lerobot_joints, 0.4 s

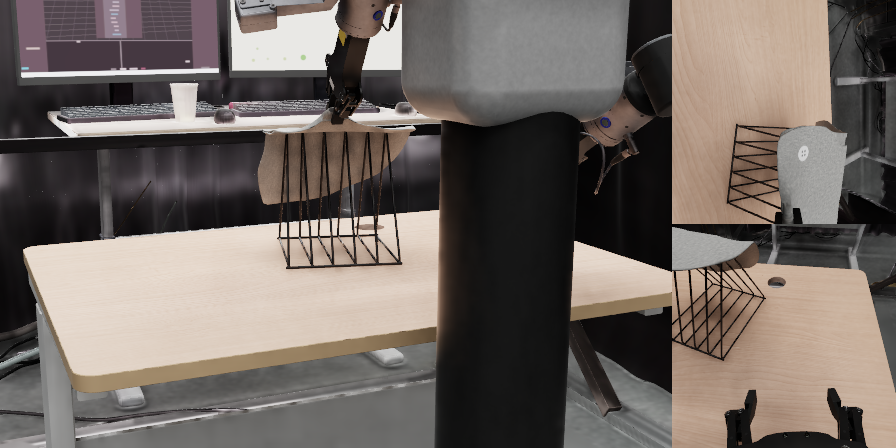R joints -60 10 3 -128 6 12 2, 267 -219 134, 82 11 -56, 13 -99 -1, 70. L joints -109 7 130 -119 74 -48 -49, 369 21 217, 58 -4 -81, 81 -6 58, 9. Camera -747 496 320, 90 -38 -20, -39 -92 0
{"right_j1.pos": -59.5, "right_j2.pos": 10.1, "right_j3.pos": 3.0, "right_j4.pos": -127.8, "right_j5.pos": 6.3, "right_j6.pos": 11.7, "right_j7.pos": 2.1, "right_grip.pos": 100, "left_j1.pos": -108.6, "left_j2.pos": 7.0, "left_j3.pos": 130.3, "left_j4.pos": -118.6, "left_j5.pos": 73.8, "left_j6.pos": -47.9, "left_j7.pos": -48.6, "left_grip.pos": 13}

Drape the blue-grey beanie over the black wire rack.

{"right_j1.pos": -59.5, "right_j2.pos": 10.1, "right_j3.pos": 3.0, "right_j4.pos": -127.8, "right_j5.pos": 6.3, "right_j6.pos": 11.7, "right_j7.pos": 2.1, "right_grip.pos": 100, "left_j1.pos": -98.5, "left_j2.pos": 10.5, "left_j3.pos": 132.5, "left_j4.pos": -115.0, "left_j5.pos": 84.8, "left_j6.pos": -45.4, "left_j7.pos": -47.5, "left_grip.pos": 0}
